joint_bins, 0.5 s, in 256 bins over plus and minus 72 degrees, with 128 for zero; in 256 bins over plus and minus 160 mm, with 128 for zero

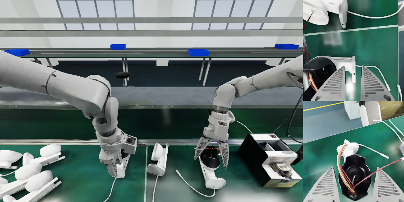R joints 30 -37 -149 -63 27 66 62, 215 -253 68, -48 18 -86, 35 94 0, 118. L joints -37 52 124 -141 -57 69 -21, 183 178 77, 0 3 -100, -100 10 0, 46. Base. Camera -112 24 627, 84 0 -55, 0 -100 0

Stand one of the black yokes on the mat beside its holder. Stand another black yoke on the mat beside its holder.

159 124 110 101 143 99 133 255 101 126 137 120 138 120 104 99 128 128 128
